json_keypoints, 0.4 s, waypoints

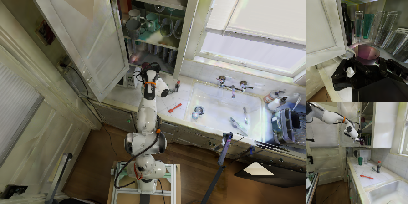R 742 16 433, 86 40 -32, 42 -91 -1, 72. Camera -95 -33 1493, 45 -1 -89, 0 -100 1
{"arm": {"points": [639.2, -32.0, 471.8, 722.7, 57.9, 433.4, 761.4, -25.8, 432.6]}}

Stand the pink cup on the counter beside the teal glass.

{"arm": {"points": [568.2, -98.0, 398.7, 660.6, -26.2, 361.5, 682.6, -73.4, 361.6]}}
